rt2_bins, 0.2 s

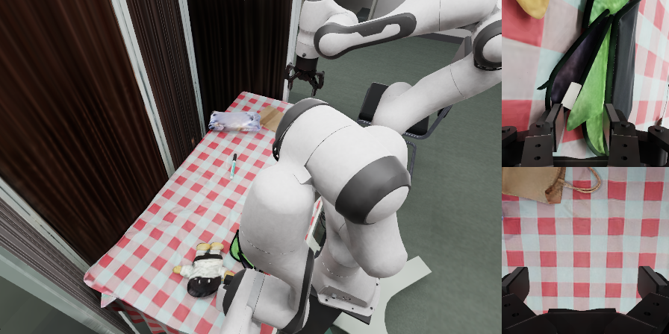R 333 -249 308, 2 0 -100, -100 0 -2, 85. L 206 359 34, 18 -74 -64, 15 -63 76, 32. Camera 66 684 934, 31 -59 -75, -89 -46 0

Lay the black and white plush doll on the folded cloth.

0 128 128 128 128 128 128 0 126 136 133 131 129 129 158
